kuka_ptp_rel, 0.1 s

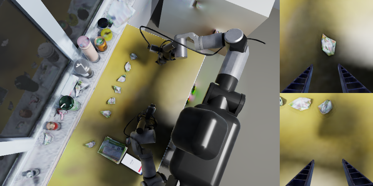R joints -1 -86 20 -110 -66 43 -70, 345 -421 111, 43 6 -90, 15 -99 0, 57. L joints -21 17 -40 -116 34 85 119, 241 -61 80, 5 -52 -85, -100 -8 0, 52. Camera 253 53 1429, 7 -16 -98, -91 -41 0

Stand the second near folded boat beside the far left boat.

R: PTP_REL {A1 0.05, A2 -0.06, A3 -0.04, A4 0.07, A5 -0.11, A6 -0.14, A7 -0.16}
R: GRIP(57.7)
L: PTP_REL {A1 -0.98, A2 0.74, A3 -1.21, A4 0.38, A5 0.39, A6 -1.04, A7 -1.04}
L: GRIP(50.5)
